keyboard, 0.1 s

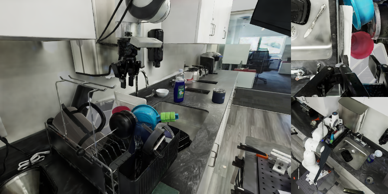R -75 142 548, -7 100 4, -60 -1 -80, 40. Camera 437, 0 34 94, 100 1 0

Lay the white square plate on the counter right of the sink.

> x1
